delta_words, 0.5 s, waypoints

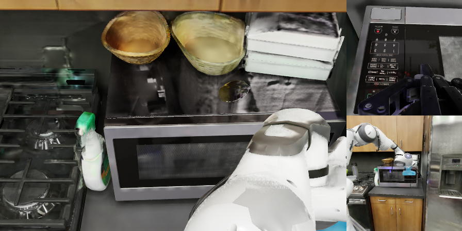R 268 727 547, -5 71 70, -100 0 -7, 0. Camera 953, 0 71 70, 100 -1 0

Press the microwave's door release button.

R right 54 down 132 away 4 tipaway 1 cw 3
